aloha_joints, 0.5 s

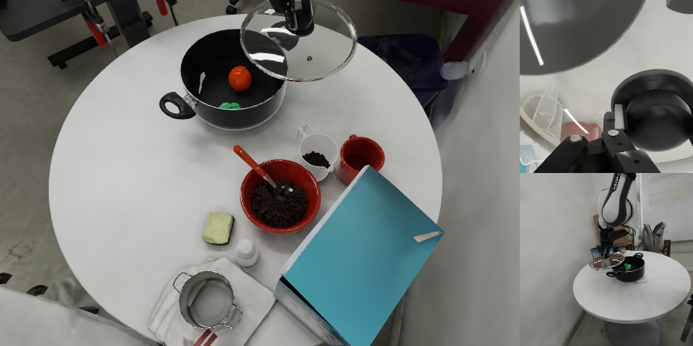R joints 16 33 -1 -116 -5 167 10, 652 183 221, 29 7 -95, -17 98 2, 45. Camera 1065 -239 674, -36 28 -89, 61 79 0
[0.274, 0.584, -0.010, -2.020, -0.083, 2.920, 0.174, 0.51]

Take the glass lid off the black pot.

[0.433, 0.972, -0.049, -1.346, -0.094, 2.627, 0.316, 0.06]
